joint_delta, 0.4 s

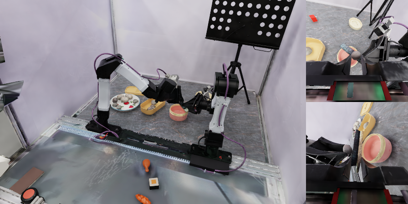R joints 4 92 20 46 -67 42, 243 -117 108, 28 95 -16, 35 -25 -90, 32. L joints -70 98 54 15 -44 -39, 248 -82 144, 87 -36 -34, -26 -92 30, 32. Camera -778 -256 817, 79 26 -56, 32 -95 0

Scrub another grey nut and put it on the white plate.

R500496498500493494468 L584498498488515504468
